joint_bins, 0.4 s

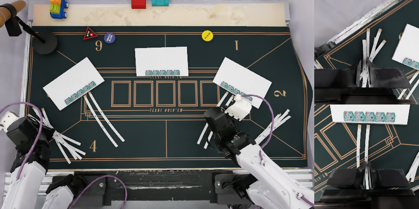R joints 29 81 31 -19 33 55, 249 -243 20, 53 -33 -78, -53 -85 0, 9. L joints 27 69 20 -4 -20 -25, 204 455 26, 34 54 -77, 84 -54 0, 20. Camera 209 17 813, 12 -1 -99, -1 -100 1

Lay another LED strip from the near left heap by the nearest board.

128 128 128 129 128 127 59 129 127 128 128 129 130 51
